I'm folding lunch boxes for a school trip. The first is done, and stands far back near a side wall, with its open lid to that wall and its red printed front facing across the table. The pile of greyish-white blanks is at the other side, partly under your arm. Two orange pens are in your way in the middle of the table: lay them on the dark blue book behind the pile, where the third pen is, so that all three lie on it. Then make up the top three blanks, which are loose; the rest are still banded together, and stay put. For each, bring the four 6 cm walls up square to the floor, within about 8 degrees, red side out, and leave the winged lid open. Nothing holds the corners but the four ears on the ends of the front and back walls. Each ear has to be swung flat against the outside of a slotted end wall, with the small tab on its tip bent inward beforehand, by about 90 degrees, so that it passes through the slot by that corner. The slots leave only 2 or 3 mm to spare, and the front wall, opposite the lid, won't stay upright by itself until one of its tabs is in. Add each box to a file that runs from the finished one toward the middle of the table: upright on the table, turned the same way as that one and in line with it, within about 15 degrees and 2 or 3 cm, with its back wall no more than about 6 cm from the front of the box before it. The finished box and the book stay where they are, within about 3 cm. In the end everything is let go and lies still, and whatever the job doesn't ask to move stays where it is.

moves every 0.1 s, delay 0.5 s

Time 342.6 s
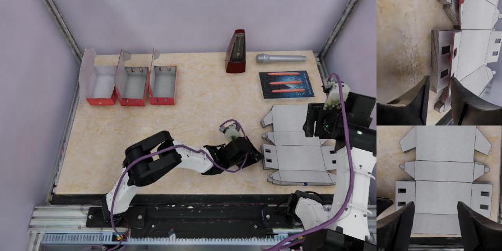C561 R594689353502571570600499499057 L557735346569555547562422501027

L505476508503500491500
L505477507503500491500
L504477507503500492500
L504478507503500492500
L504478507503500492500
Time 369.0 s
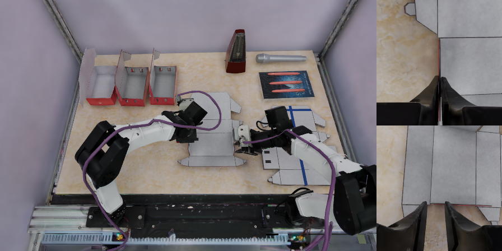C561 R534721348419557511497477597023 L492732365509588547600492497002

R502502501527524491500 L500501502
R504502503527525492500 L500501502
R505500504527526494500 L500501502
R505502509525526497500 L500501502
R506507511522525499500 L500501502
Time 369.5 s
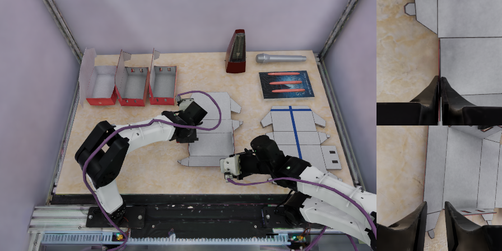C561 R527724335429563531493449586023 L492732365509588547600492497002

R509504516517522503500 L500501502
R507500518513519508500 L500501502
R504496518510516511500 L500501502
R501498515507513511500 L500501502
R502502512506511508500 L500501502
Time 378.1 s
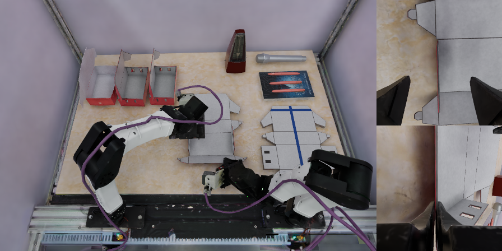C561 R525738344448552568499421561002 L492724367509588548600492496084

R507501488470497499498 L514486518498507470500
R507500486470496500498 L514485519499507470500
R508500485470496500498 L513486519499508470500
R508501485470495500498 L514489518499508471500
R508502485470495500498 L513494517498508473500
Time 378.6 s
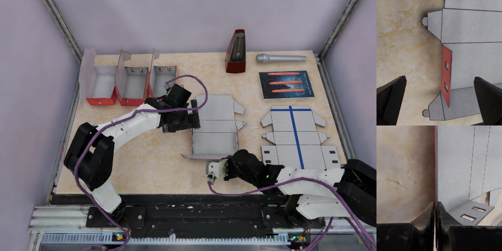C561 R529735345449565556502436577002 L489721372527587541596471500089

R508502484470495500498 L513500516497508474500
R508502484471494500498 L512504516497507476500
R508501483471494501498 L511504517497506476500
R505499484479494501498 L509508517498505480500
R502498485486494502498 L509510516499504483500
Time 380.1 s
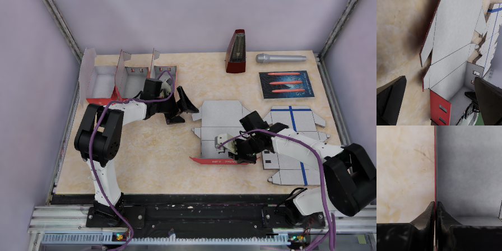C561 R537735341450586502502499600002 L493728389575558531561421498089

R498498503 L502497505501501496500
R498498503 L501496504501501496500
R499498504 L501497504500501497500
R499498503 L501497503500501497500
R499498503 L501498502
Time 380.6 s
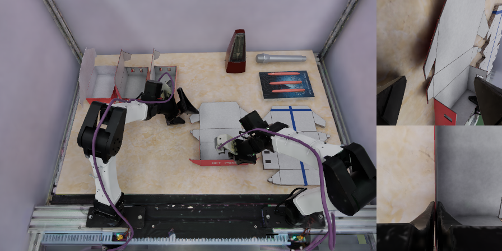C561 R536735340449586500500500600002 L493732390575558531561421499089

R499499503 L502496503
R499499503 L502495503
R499499502 L501496503
L500498502
hold
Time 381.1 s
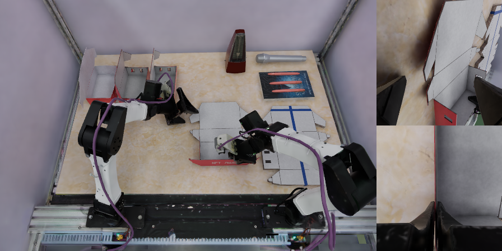C561 R536735340449586500500500600002 L493732391577557531560420499089

hold
hold
hold
L509503503500498500500
L517506506500497500500
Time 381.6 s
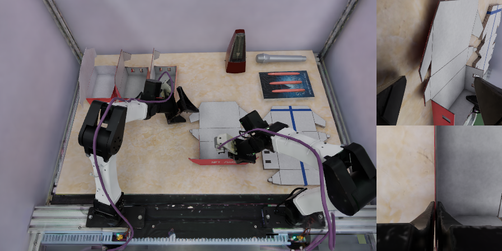C561 R536735341448585500500499600002 L494731391578555530558419498089

L526506506500497500500
L532505504
L529495496508503501500
L521486493515507502500
L510482491519510502500
L504480488521511502500
L502476484523513501500
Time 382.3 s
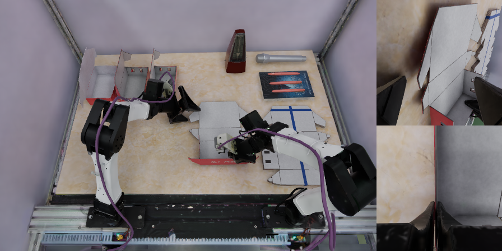C561 R535734341448585501500499600002 L497732393578555531557418500089

L503472481524514500500
L505471479525516500500
L506472477525516499500
L506474476524517499500
L506475475524517499500
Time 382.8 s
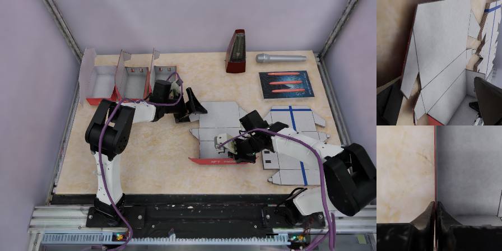C561 R535734341448585501500499600002 L502731391579552531558420487089

L506476473524518499500
L506477471524518499500
L506478470524518499500
L506479469523518499500
L505481469523518499500
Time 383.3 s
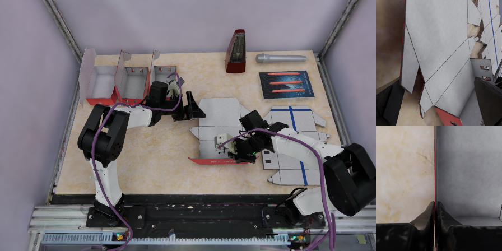C561 R535734341448585501500499600002 L501726387583546531555426462089

L505483468523518499500
L505484467523519499500
L504486467522519499500
L504487467522519499500
L504489466522518499500
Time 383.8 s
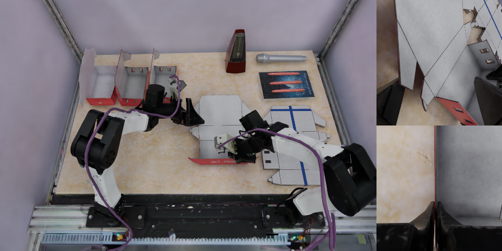C561 R536734341448585501500499600002 L500722381588540527548437438089

L503491465522518499500
L503491465522518499500
L502493467522518499500
L502495468521518499500
L502497468521518499500
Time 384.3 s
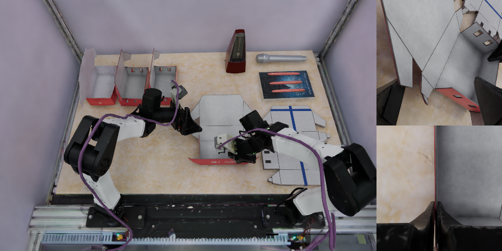C561 R536734341448585501500499600002 L499720375591535522538451421089

L502497467521517499500
L502498467520517500500
L501499469518516499500
L501500472516515499500
L500502473513513500500
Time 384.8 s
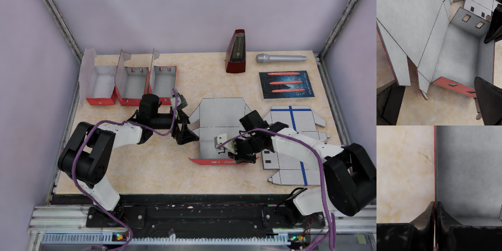C561 R536734340448585501500499600002 L498719368594531514523472407090

L501502476510511500500
L501501476507509500500
L502501475505508500500
L502501473503507500500
L502501475501506500500
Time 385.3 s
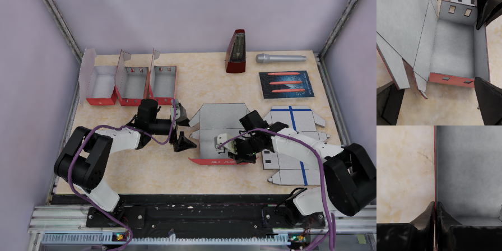C561 R536734341448585501500499600002 L497719362596529506509491401090

L502501479500505500500
L502501482500505500500
L502501482500505500500
L502501483500505500500
L502501482500504500500
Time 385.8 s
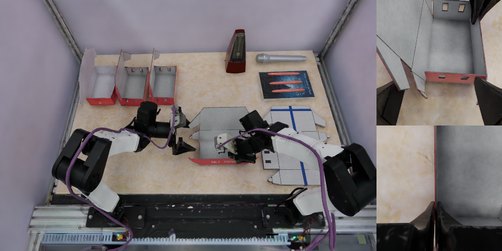C561 R536734341448585501500499600002 L497719360596528504504499400090

L502501484499504500500
L501501489499503500500
L500501495
L499502499
L499502500
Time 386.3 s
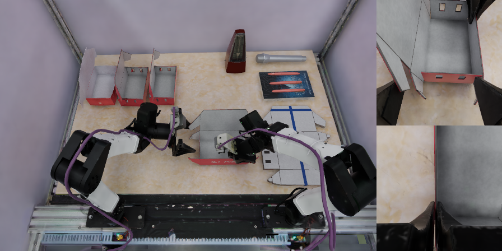C561 R536734341448585501500499600002 L497719358596528503503500400090

L499502500
hold
hold
hold
hold
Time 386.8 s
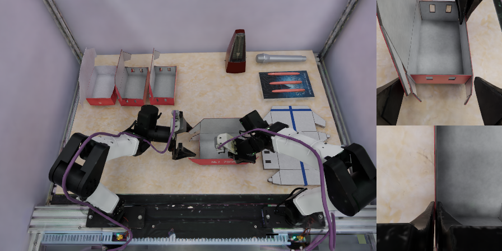C561 R536734341448585501500499600002 L498719355596528499499500400090

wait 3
L488497506500498496500
L477493510500497492500
L465497509500493492500
L460500509501489494500
L469500504503490496500
L482505502504494497500
L492509504505497497500
L496515504504498498500
L497518505502498499500
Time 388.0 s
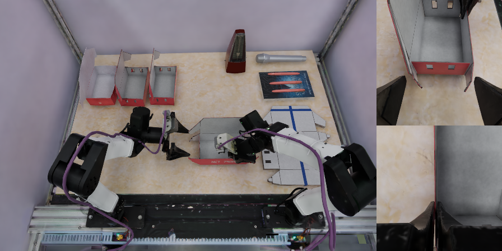C561 R535734341448585501500499600002 L490721355597525503504497400090

L500513506503499499500
L503507508504499499500
L504505507504500499500
L505506505502501499500
L506507504
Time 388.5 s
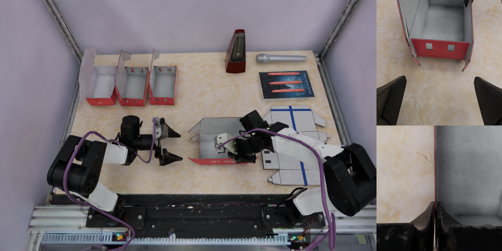C561 R535734341448585501500499600002 L484726353597523508509497400090

L507508503501502499500
L507506503
L505503504
L504500505
L504498505
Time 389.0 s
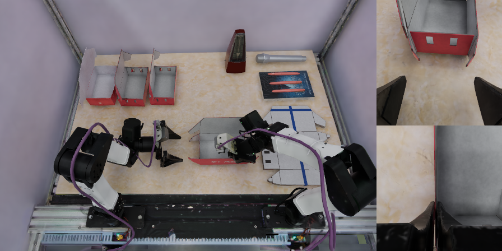C561 R535734341448585501500499600002 L484730354597522509509499400090

L503499504
L503499504
L502500504
L502500504
L502499504
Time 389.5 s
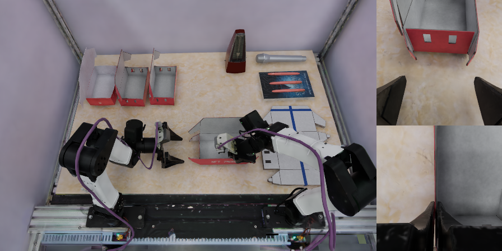C561 R535734341448585501500499600002 L485732354597522507508499400090

L502497504
L501497504
L501498503
hold
hold
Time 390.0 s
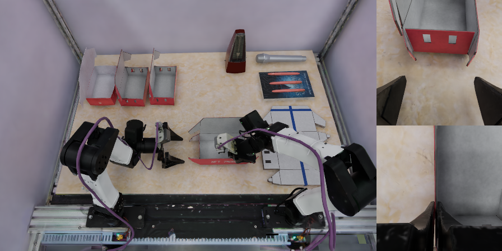C561 R535734341448585501500499600002 L486732354597522507507499400090

hold
hold
L504501499500501501500
L508503497500503501500
L508503497500503501500
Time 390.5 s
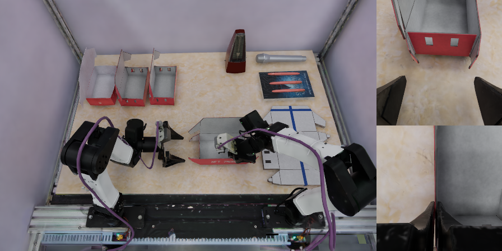C561 R535734341448585501500499600002 L486732354598521507507500400090

L507504498499503501500
L506504500
L505504500499502501500
L506504499
L506504498499502501500
L504504498
L505504499499502501500
L505504499
